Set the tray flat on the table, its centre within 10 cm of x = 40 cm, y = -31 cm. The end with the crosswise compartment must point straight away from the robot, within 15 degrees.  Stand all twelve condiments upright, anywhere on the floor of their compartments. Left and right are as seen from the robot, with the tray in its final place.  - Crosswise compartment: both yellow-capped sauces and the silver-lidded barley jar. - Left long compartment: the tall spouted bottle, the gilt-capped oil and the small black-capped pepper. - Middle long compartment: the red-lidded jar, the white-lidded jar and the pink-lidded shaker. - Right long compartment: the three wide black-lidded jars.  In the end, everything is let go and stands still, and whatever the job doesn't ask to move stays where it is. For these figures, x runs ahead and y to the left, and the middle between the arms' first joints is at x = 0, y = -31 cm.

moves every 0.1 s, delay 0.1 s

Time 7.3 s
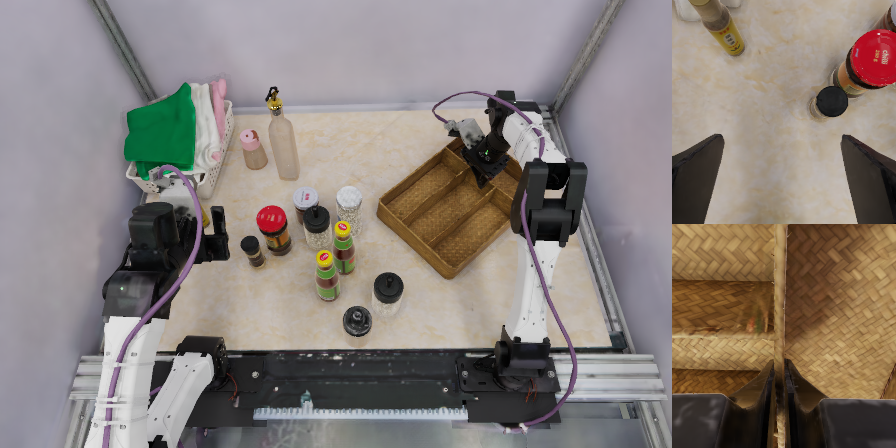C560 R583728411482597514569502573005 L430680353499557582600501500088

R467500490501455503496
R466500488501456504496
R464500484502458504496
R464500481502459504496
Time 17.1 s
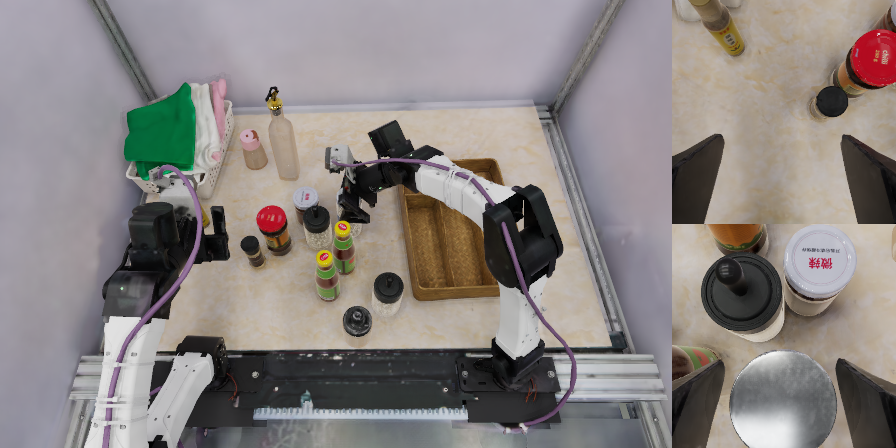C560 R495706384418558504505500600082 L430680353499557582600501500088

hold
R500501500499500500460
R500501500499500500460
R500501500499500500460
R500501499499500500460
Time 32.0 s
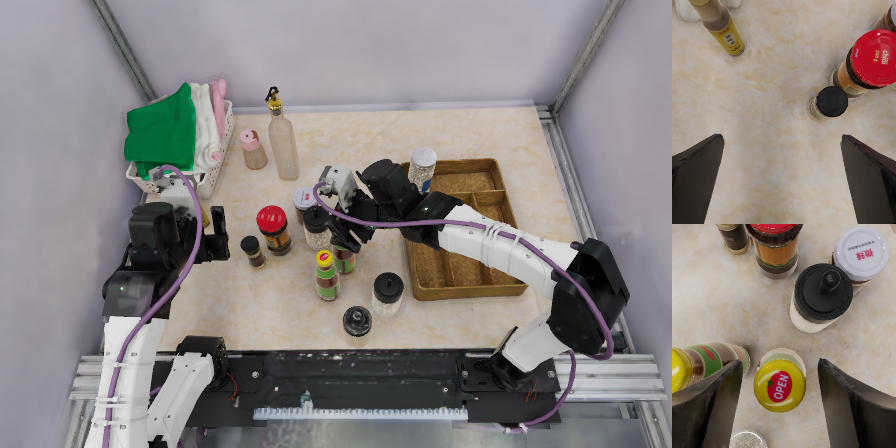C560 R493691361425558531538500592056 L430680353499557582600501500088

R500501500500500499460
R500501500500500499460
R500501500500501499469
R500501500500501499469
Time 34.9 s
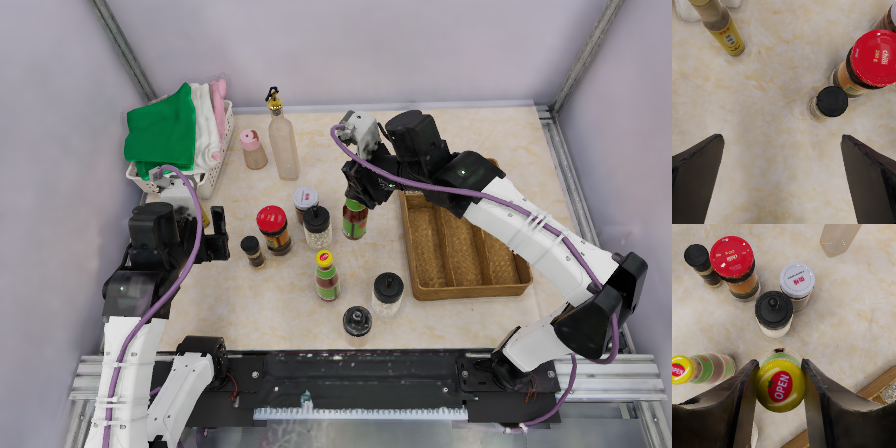C560 R510660374435554553562497578031 L430680353499557582600501500088

R584499533490528492490
R582504531489525493490
R581510531489524495490
R580512532489522496490
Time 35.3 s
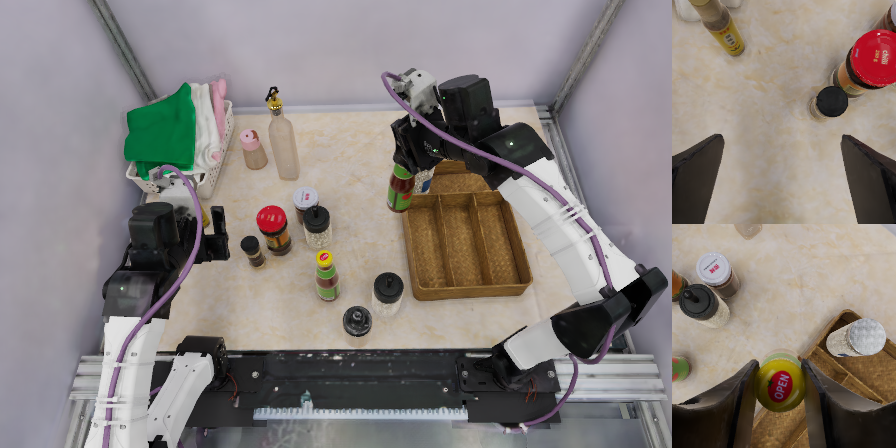C560 R536655386454557568582497558031 L430680353499557582600501500088

R577514538491522498490
R574516543493521499490
R572523548494523498490
R572528550495525498490
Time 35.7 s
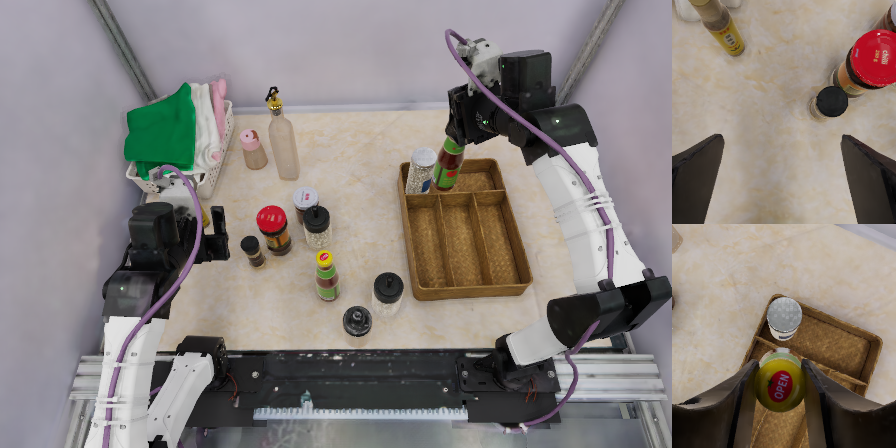C560 R557653397470557577593498538031 L430680353499557582600501500088

R568531552496527499490
R567530553499530500490
R560529549500529501490
R553528544502527501490
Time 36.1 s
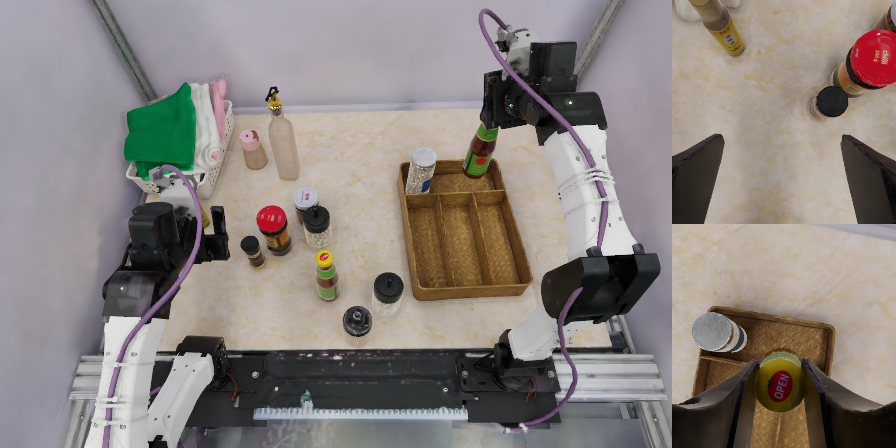C560 R576659411490558581599498513031 L430680353499557582600501500088

R536533530500519501490
R523539518498513501490
R513538510495508501490
R510535505494505501490
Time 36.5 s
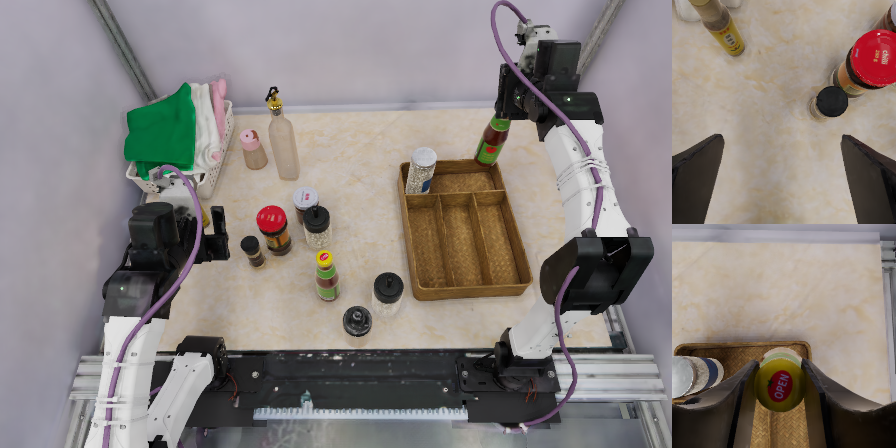C560 R583664417500555583600500501031 L430680353499557582600501500088

R510524503495505500490
R510522503495504500490
R510523502495504499490
R510524502494504499490
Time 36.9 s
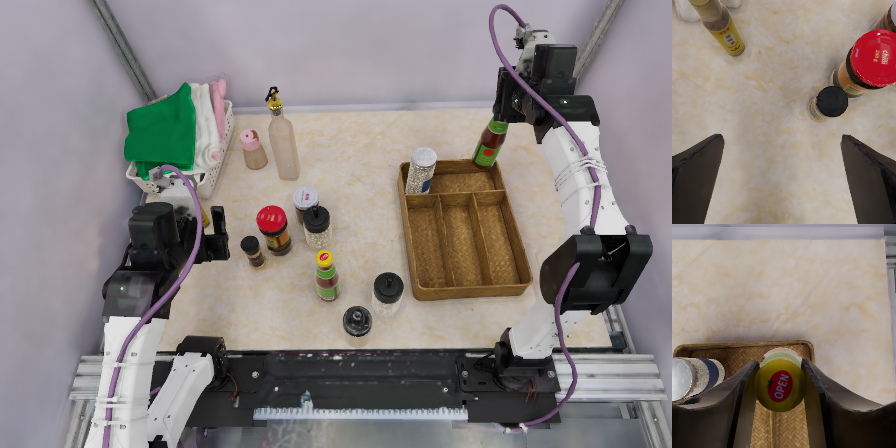C560 R583664417500555584600500500031 L430680353499557582600501500088

R509523502495504499490
R507518502495503499490
R504512501497502500490
R501504500
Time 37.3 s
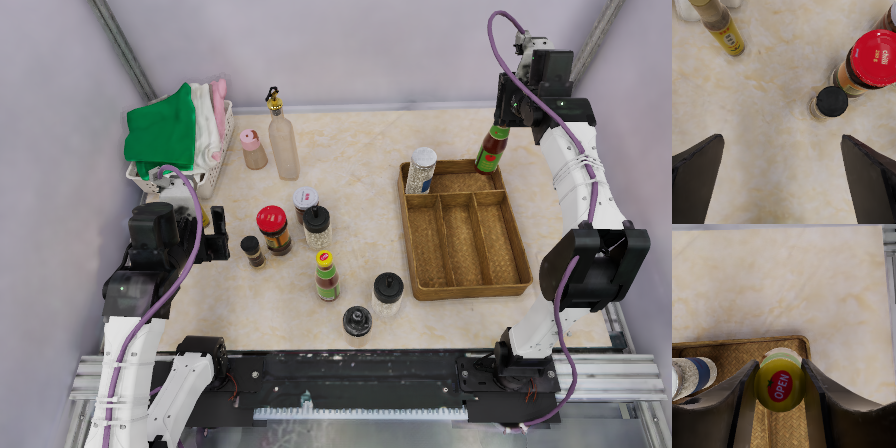C560 R585670418503559581600499497031 L430680353499557582600501500088

hold
R499498498
R499498498
R499498498
R499497499
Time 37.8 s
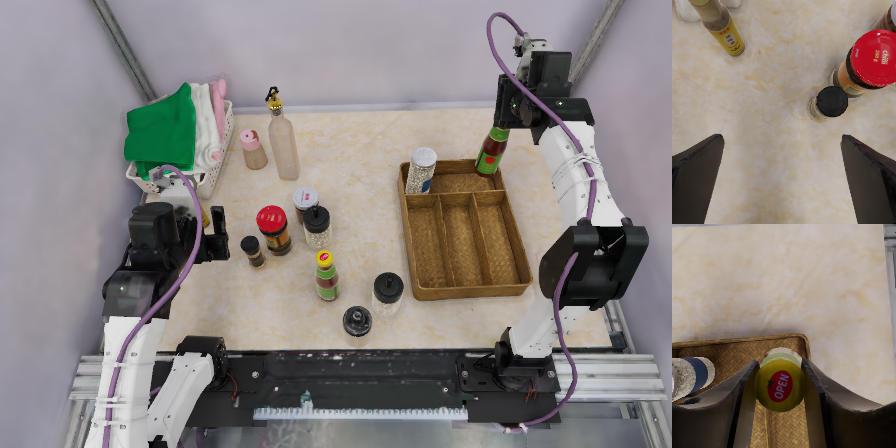C560 R585671418503559580600500496031 L430680353499557582600501500088

R500496499
R499496499
R499496499
R499496499
R500501499502499500490
R501505499503499500490
R502518498
R503526498
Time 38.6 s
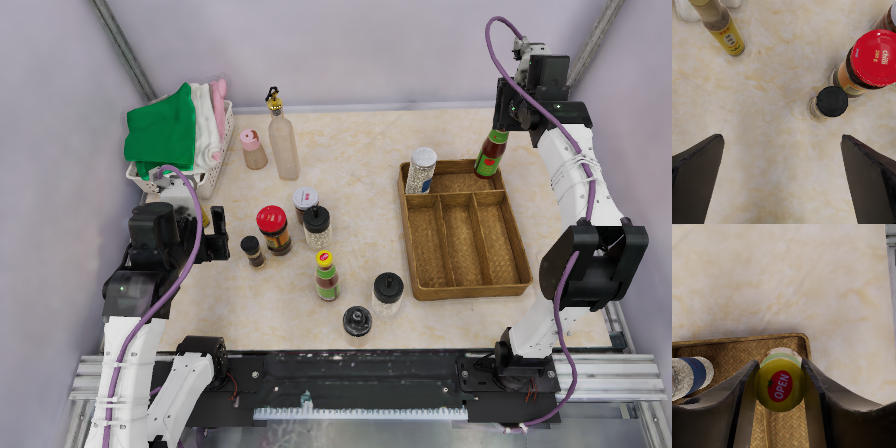C560 R585675418504560580600500496031 L430680353499557582600501500088

R502529500504500499490
R501529503505499499490
R500518506506499499490
R499508507507499499490
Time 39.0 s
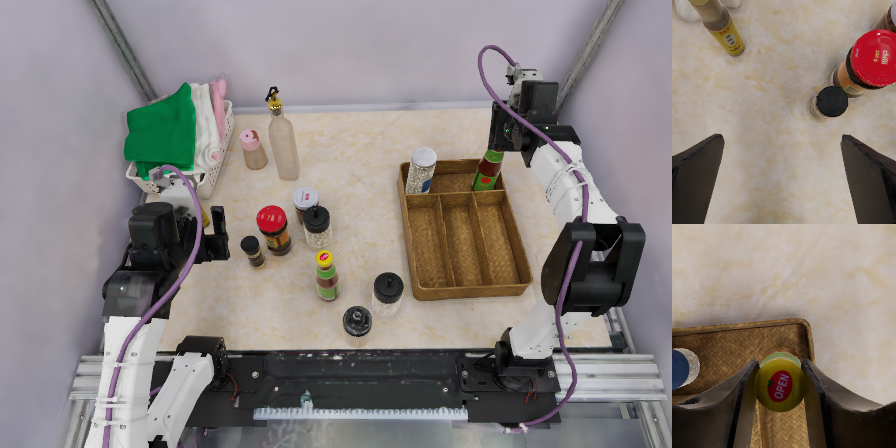C560 R586690415504562578600499495031 L430680353499557582600501500088

R499499506506499499490
R499501503504499499490
hold
R499501499
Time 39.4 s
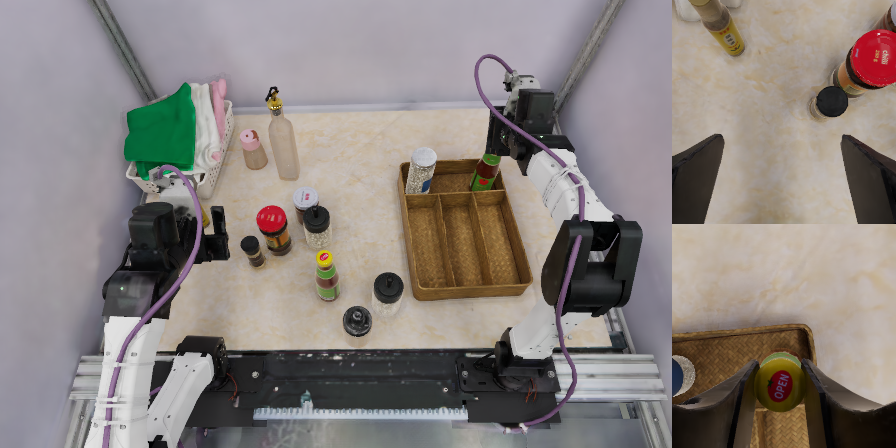C560 R586691417504559581600500495031 L430680353499557582600501500088

R498501499
R498501499
R498501498
R499501498
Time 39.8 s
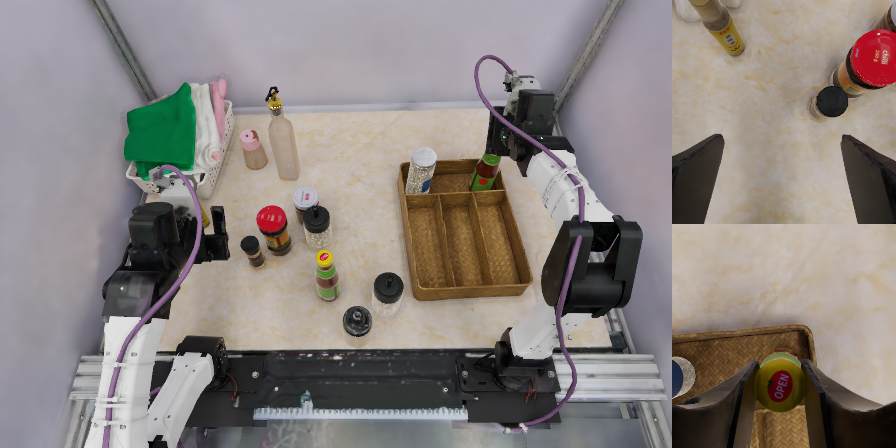C560 R586691417504559581600500495031 L430680353499557582600501500088

R498501498
R499501499
hold
hold
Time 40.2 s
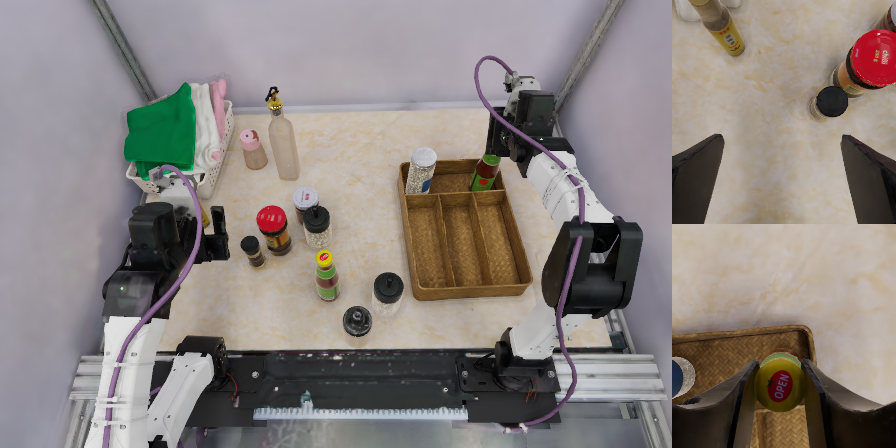C560 R586691417504558581600499495031 L430680353499557582600501500088

R500501499499499500515
R500501499499499500515
R500501499499500500515
R499507496497500500500
R499516495493500501500
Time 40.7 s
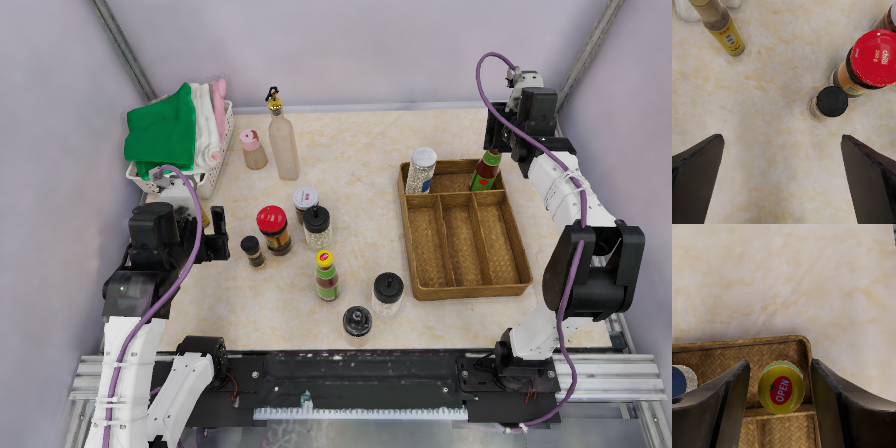C560 R586686418504553585600499496045 L430680353499557582600501500088

R499519495492500501500
R500518495493500501500
R499511494492500501500
R499502494492500501500
